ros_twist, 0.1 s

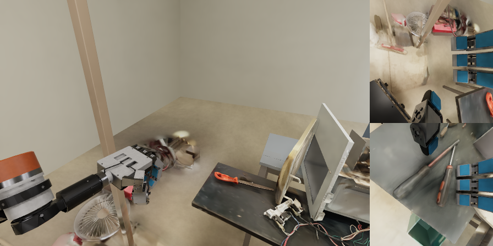R 325 -753 28, -17 4 -98, -92 35 17, 59, tips -100 -57 141, -113 -131 143, -86 -148 140, -58 -163 136. L 534 129 114, 5 9 -99, 100 -2 5, 40, tips -100 64 136, -101 119 137, -73 132 134, -43 141 126. Base. Camera 117 0 562, 90 1 -43, 1 -100 1

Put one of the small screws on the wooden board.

right_twist: {linear: {x: 0.008, y: 0.004, z: -0.001}, angular: {x: 0.00, y: 0.00, z: 0.00}}
right_gripper: {position: 0.061}
right_thumb: {thumb_x: 0.000, thumb_y: 0.000, thumb_z: 0.000}
right_index: {index_x: 0.000, index_y: 0.000, index_z: 0.000}
right_middle: {middle_x: 0.000, middle_y: 0.000, middle_z: 0.000}
right_ring: {ring_x: 0.000, ring_y: 0.000, ring_z: 0.000}
left_twist: {linear: {x: 0.000, y: 0.000, z: 0.000}, angular: {x: 0.00, y: 0.00, z: 0.00}}
left_gripper: {position: 0.041}
left_thumb: {thumb_x: 0.000, thumb_y: 0.000, thumb_z: 0.000}
left_index: {index_x: 0.000, index_y: 0.000, index_z: 0.000}
left_middle: {middle_x: 0.000, middle_y: 0.000, middle_z: 0.000}
left_ring: {ring_x: 0.000, ring_y: 0.000, ring_z: 0.000}
cmd_vel: {linear: {x: 0.000, y: 0.000}, angular: {z: 0.00}}
